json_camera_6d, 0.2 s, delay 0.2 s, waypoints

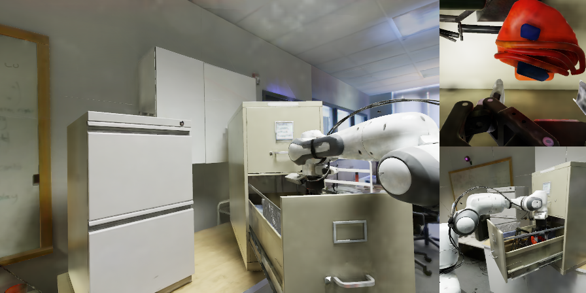R 400 284 874, 8 100 -3, -5 3 100, 80. Camera 555, -3 -100 2
{"arm": {"position": [0.400, 0.284, 0.874], "rotation": [-0.996, 0.074, -0.049, -0.046, 0.033, 0.998], "gripper": 0.080}}

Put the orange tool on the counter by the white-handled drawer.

{"arm": {"position": [0.401, 0.340, 0.873], "rotation": [-0.998, 0.063, -0.029, -0.028, 0.024, 0.999], "gripper": 0.080}}
